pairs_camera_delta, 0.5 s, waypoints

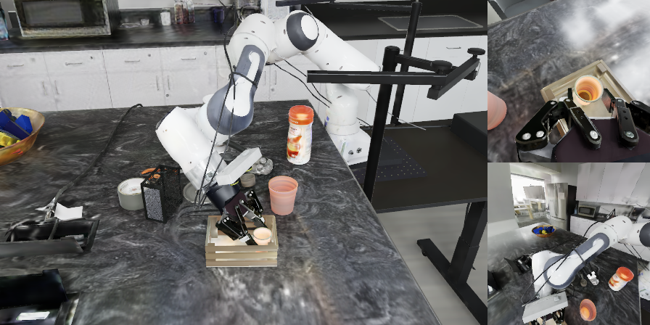R 35 171 972, 61 79 7, -49 45 -75, 52. Camera 685, -1 -86 -51

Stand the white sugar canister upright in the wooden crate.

position x=-40 y=-124 z=+4 rotation rx=-0.2 ry=+0.1 rz=+0.1 grip=-1
